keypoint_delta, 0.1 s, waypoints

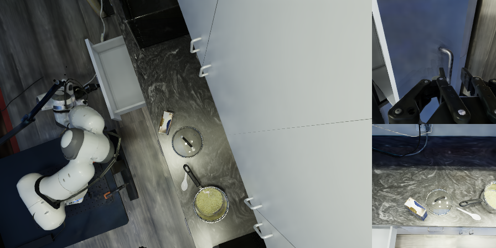R -530 1519 313, 59 70 39, -67 70 -24, 33. Camera 1404, 0 100 6, 100 0 0

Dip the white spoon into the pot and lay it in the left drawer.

R506447452504495503499502500
